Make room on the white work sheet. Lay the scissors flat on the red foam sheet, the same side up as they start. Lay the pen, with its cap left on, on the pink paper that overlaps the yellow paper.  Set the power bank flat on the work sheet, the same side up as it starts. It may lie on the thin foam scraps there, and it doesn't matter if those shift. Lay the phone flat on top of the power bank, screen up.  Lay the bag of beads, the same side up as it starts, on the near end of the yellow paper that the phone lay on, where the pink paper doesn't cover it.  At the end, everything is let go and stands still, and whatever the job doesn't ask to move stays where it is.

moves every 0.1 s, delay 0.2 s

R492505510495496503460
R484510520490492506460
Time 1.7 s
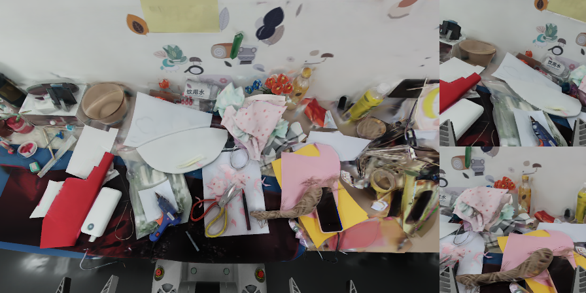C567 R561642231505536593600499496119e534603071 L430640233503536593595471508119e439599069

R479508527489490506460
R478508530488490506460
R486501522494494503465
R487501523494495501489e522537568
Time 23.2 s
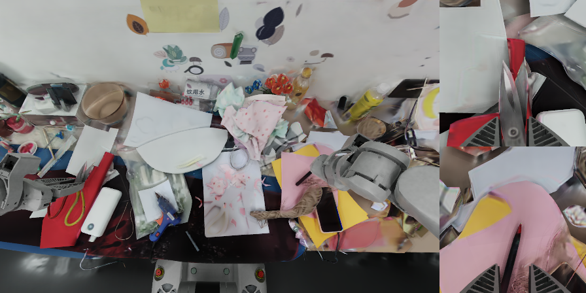C567 R584666302520594526580500440029e595569202 L391666293515593535594498467026e374550190

L493505499
L494505499500499500490
L494505499
L494505499
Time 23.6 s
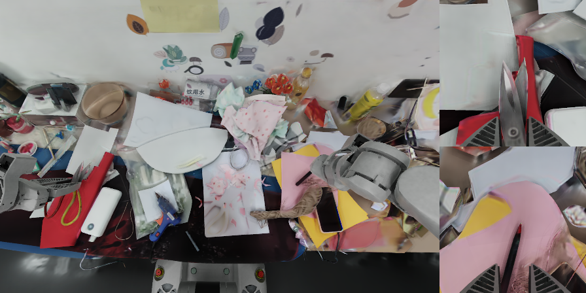C567 R584666302520594526580500440029e595569202 L388667293514592535594498467026e374550190

L495504499
L496504499
L498503499
L499503499
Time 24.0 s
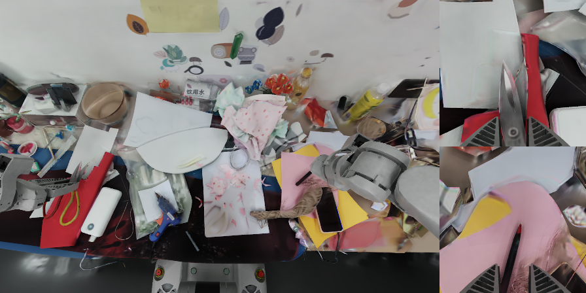C567 R584666302520594526580500440029e595569202 L387667293515592535595497468026e374551190

L499503499
L499503499
L499503499
hold
hold
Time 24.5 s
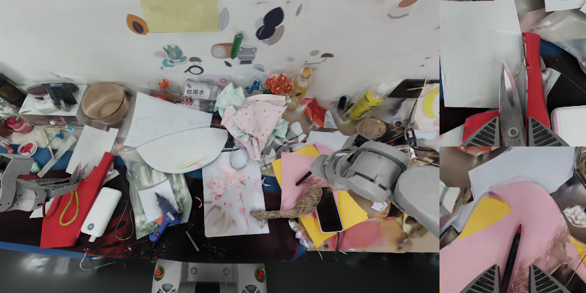C567 R584666302520594526580500440029e595569202 L386667293514592535595497468026e374551190

hold
hold
L501504500500499500490
L501506500500498500490
L502506499500498500478
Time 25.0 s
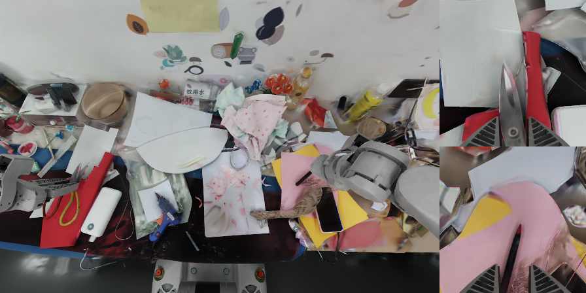C567 R584666302520594526580500440029e595569202 L386668293514593535595498468023e374551190

L502503500500499500478
L502503501500499500478
L502504501
L502504501
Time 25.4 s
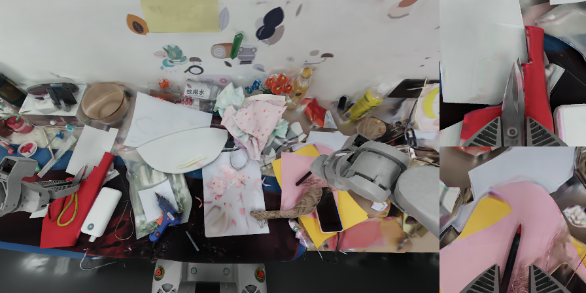C567 R584666302520594526580500440029e595569202 L386671292513593535595498470022e374552190

L502504501
L502503501
L501501501
L501500500
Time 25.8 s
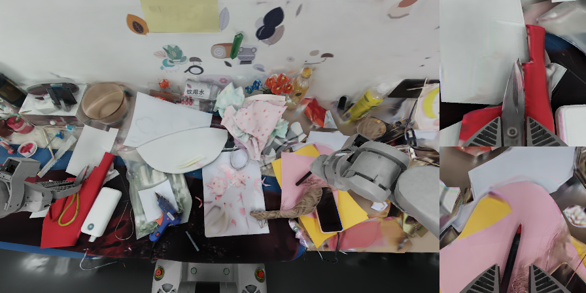C567 R584666302520594526580500440029e595569202 L386672293512593535596499470022e374552191

L502499500
hold
L501500500500499499540
L501500500500500499540
L500500500500500500540
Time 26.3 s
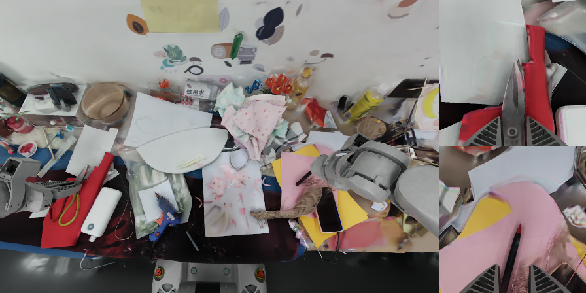C567 R585666302520594526580500440029e595569202 L386672293513593535596498471029e374553191

L499499500500500500531
L499500500500500500522
L500500500500500500510
hold
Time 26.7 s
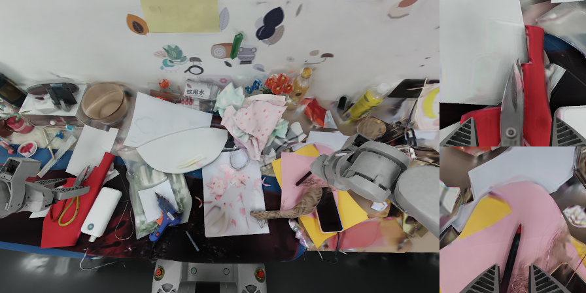C567 R585666302520594526580500440029e595569202 L387672293513593535596498471080e374553191

hold
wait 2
L505488495499500501500
L511476489
L522482484497500501500
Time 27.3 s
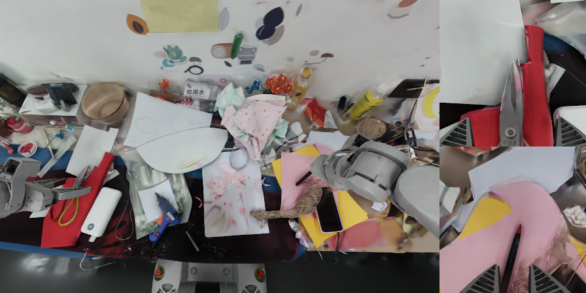C567 R585666302520594526580500440029e595569202 L387672292513593535596498471085e374552190

L525495478496500503500
L519500484497501502500
L517501485497501501500
L519502483497500501500
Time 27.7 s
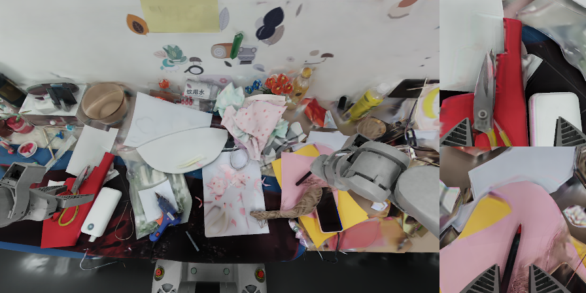C567 R585667302520594526580500440029e595569202 L394668285509595531596500471085e373550188

L520502484497500502500
L511501491
L509503493
L510505492
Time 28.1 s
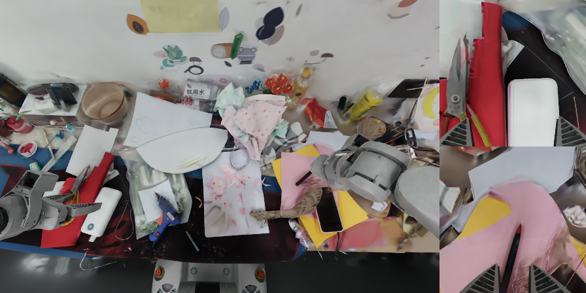C567 R585667302520594526580500440029e595569202 L400668279507596527596501471085e373550188

L510507492498500500500
L508506492e502497503
L507505494
L507498501
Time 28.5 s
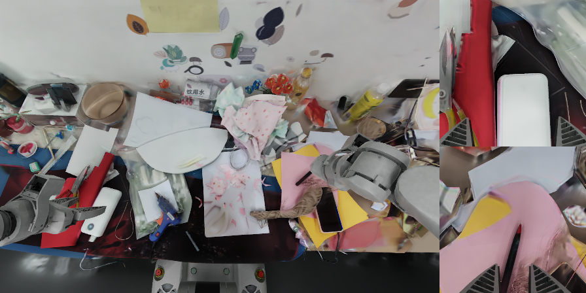C567 R585667302520594526580500440029e595569202 L403672275506597525596501471085e373550188

L506500498
L506502496
L506503496
L505503496499500500500
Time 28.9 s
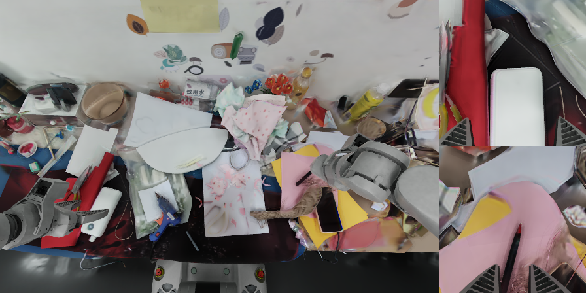C567 R585667302520594526580500440029e595569202 L405671275506596526596502471085e373550188

L503503497e502496504
L502502498
L503495505
L503497503
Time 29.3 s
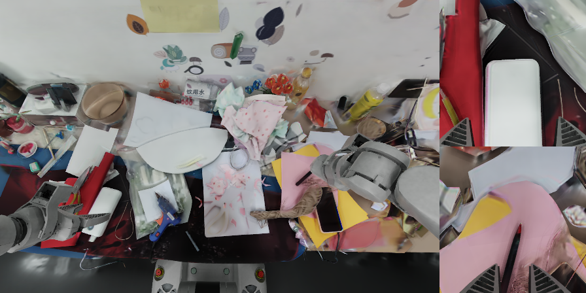C567 R585667302520594526580500440029e595569202 L405673273505597525596502471085e373550188

L503498501
L502500499
hold
hold
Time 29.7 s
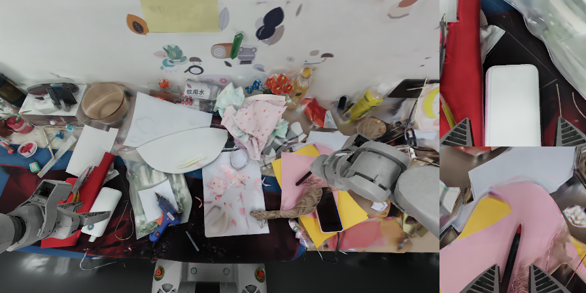C567 R585667302520594526580500440029e595569202 L406672274506597525596502471085e373549188

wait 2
L501509499
L502516498
L501519496
L500512497
L499510498
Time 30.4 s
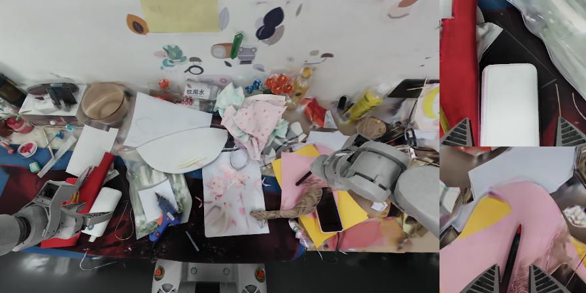C567 R585667302520594526580500440029e595569202 L407676273507597525596501471085e373550189

L498510500
L498510499
L498509499
L498508499
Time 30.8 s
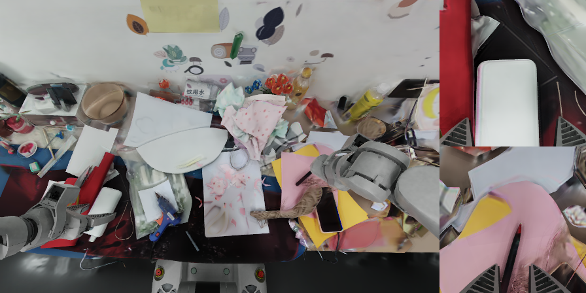C567 R585667302520594526580500440029e595569202 L407680273507597525596501471085e374552190

L497508499
L497508500
L498508499
L498505499
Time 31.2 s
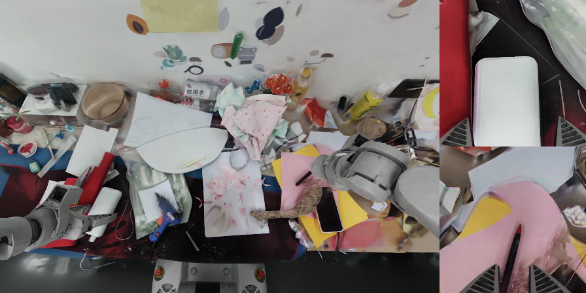C567 R585667302520594526580500440029e595569202 L407682273507597525596501471085e374553190

L497503499
L498502500
L498502500
L497502500
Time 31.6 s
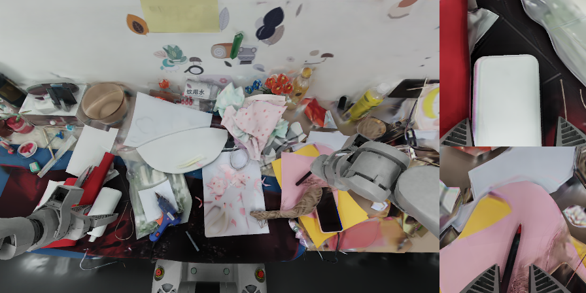C567 R585667302520594526580500440029e595569202 L407683273507597525596501471085e374553191

L497502500
L498501500
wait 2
L499500500500500500470
L499500500500500500470
L502500499500500500486
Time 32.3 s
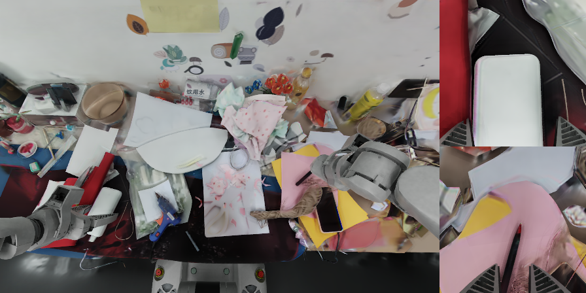C567 R585667302520594526580500440029e595569202 L406683273506597525596501471077e374553191

L502500499500500500486
L502500499500500499486
L506486498
L509472498
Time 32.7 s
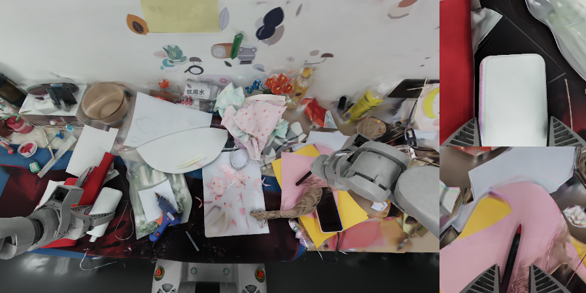C567 R585667302520594526580500440029e595569202 L406683273506597525596502471069e374552190

L510463505
L510462508
L505476506
L501490506
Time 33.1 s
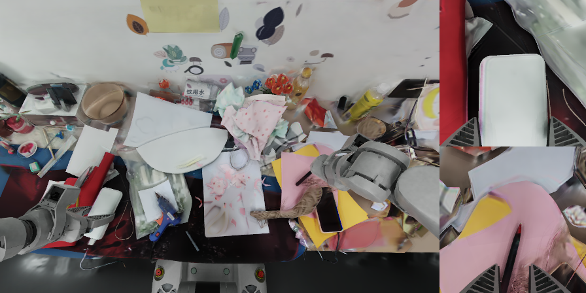C567 R585667302520594526580500440029e595569202 L411672272507597524596500471069e373550189

L499497503
L499497503
L499497503
L499497503
L499497502
L500498501
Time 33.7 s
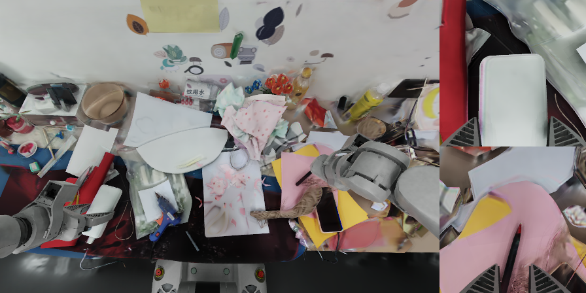C567 R585667302520594526580500440029e595569202 L411670272507597525596501471069e374548189

hold
hold
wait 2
R502500494500497500540 L515497502500499500490
R504500489500494501540 L529495503500498500490
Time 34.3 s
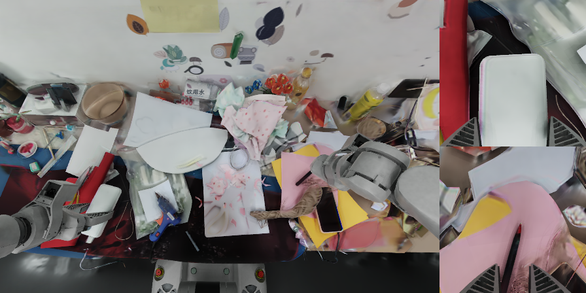C567 R585667302520594526580500440029e596569202 L411670273506597525596501471069e374548189

R504500488499493501539 L531495504
R505500488499493501522 L531497503500499501490
R504500487499492501511e511487490 L534498503
R504500487499493501500e510486491 L532498503
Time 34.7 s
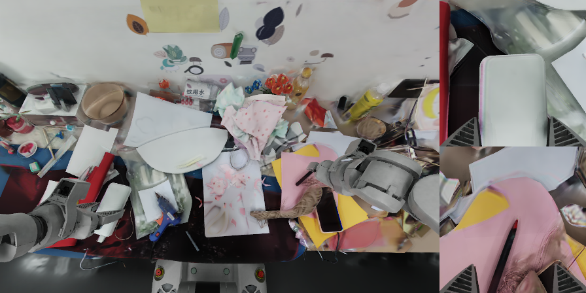C567 R586666298516595527585500448085e600567198 L423668273506597525597501474069e377547193

R501493493500493502500 L531499503500499500490
R504497489499492502500 L534500503
R505500487499493501500 L531501502500499500490
R504500487499493501500 L532503501500498500490
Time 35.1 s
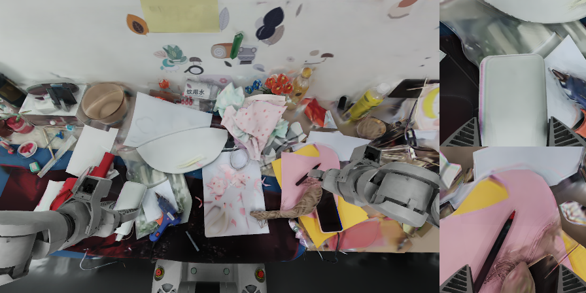C567 R588667293511596527590501457087e604564194 L436666275505597526597501476069e382547200

R503500487499493502500 L535504501
R504501488499494502500e507493491 L532505500499499501490
R504501487499493501500e507493491 L532504501
R503496490500492501500 L534503503500498500490
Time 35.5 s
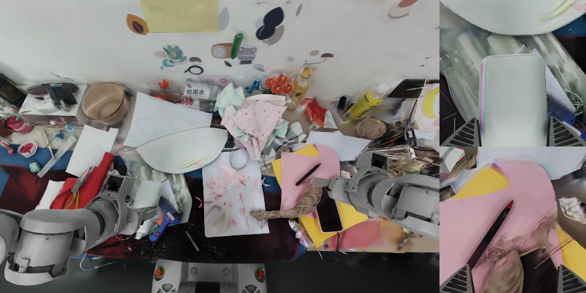C567 R590668287507596526594503466087e607564190 L449667275504597525598501478069e389546206

R503499489499493502500 L532503502e525490516
R504500487499493501500 L532504502e529487516
R505500486499493501500 L536496508501499500490
R503501487499493502500 L533498506
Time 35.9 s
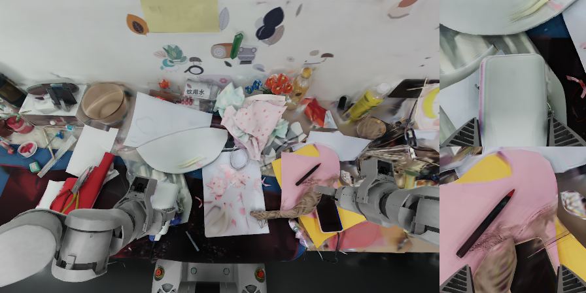C567 R591667283503596527597504476087e609562186 L462668275504597524598501480069e399545212

R504501487499493501500 L532502503501498501490
R504501485498493501500 L535504502e535493513
R503500487499493502500 L533503501500499500490e535489510
R504501487499493502500 L533498506501499500490
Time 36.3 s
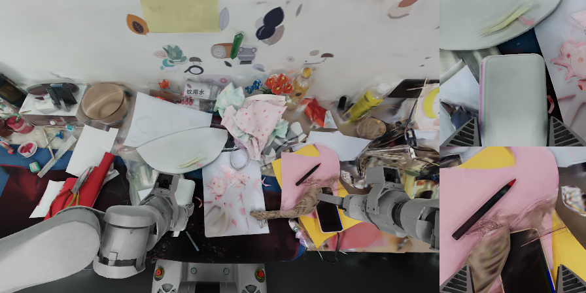C567 R592667279499597526599505485087e611562183 L474668276503597525598502483069e408543216

R504501486499493502500 L536499506
R503500488499493501500 L532502503500499500490
R503502488499493501500 L531505501500498500490e535498505
R502505488499493502500 L534505502e539499504
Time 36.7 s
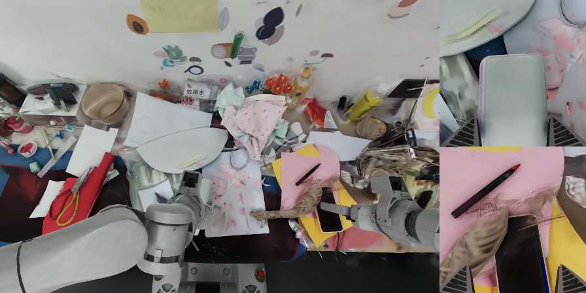C567 R595668273494597523600507496087e613563179 L489667278503597525599501484069e423541220

R502506488499494502500 L533501505501499500490
R501512490499495501500 L532508504
R501516491499496501500 L528516501
R500517492500496501500 L526516499499499500490
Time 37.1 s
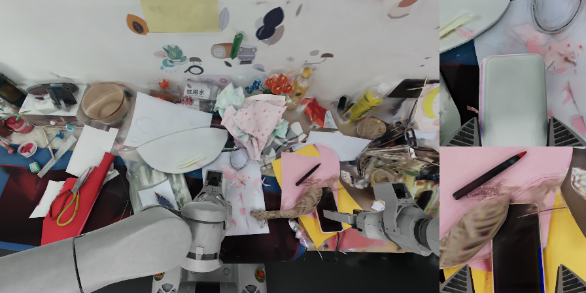C567 R596670269490597522600509504087e614564177 L500669278502597526599501487069e434542221

R500511495 L516511499
R499510497 L509513499
R499511499 L505516499
R499511499 L505516499
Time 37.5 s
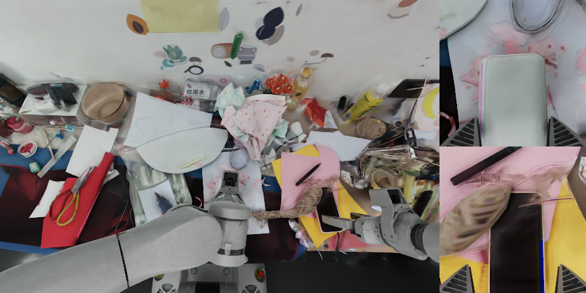C567 R596675267488597522599510509087e614566176 L509674279502597525599501488069e443547221

R499509499 L503514501
R500507500 L503512501
R500506500 L502510501
R500506500 L502508501
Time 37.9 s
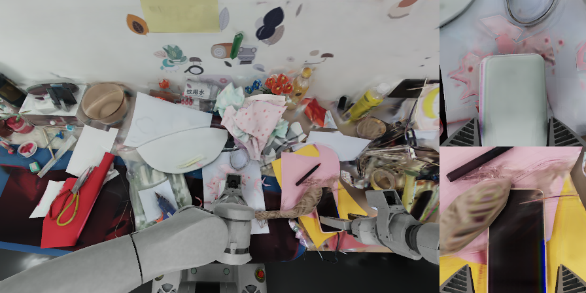C567 R596678266488597521599510509087e614566176 L510678278502597525599501488069e446550222

R500506499e499496503 L501508501
R500506499e499495503 L501508501
R498498507 L501508501
R498499505 L500507501
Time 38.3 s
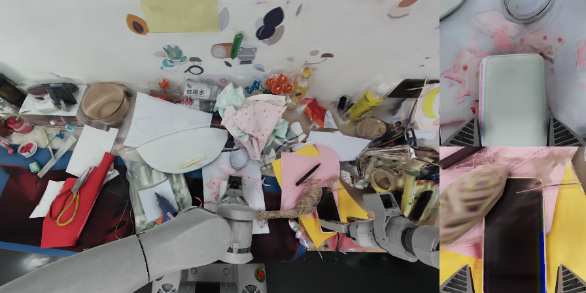C567 R596681265489597520599510509087e614566176 L511681278502597525599501488069e447552222

R499500502 L499505501
L499503501
L499502501
L499502501
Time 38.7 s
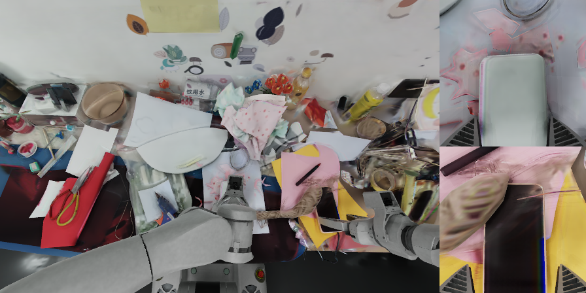C567 R596681266489597521599510509087e614565176 L511682278502597525599501488069e448553221

L499502501
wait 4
R500503499
R500505499
R500507498
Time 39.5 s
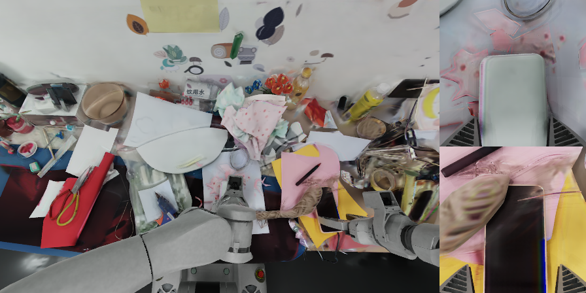C567 R596681266488597521599510509087e614566177 L511682278502597525599501488069e448553222

R500505499
R501505499
R501506499
R502507498
